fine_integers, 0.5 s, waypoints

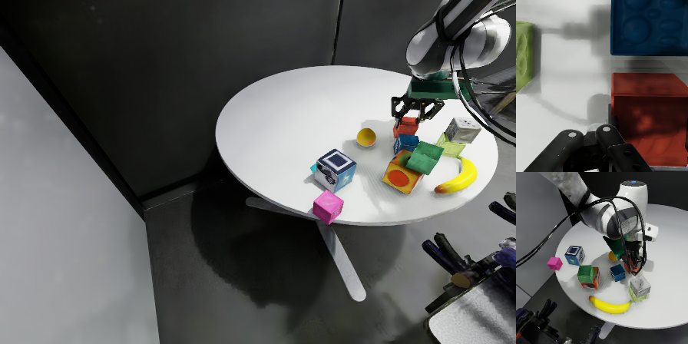R 602 -156 56, -1 0 -100, 66 75 0, 48. Camera 217 516 524, 66 -24 -71, -42 -90 -8
60154,-15620,5581,-10991,-29371,-6,4831

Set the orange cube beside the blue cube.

59100,-14820,4489,-11004,-29403,13,859
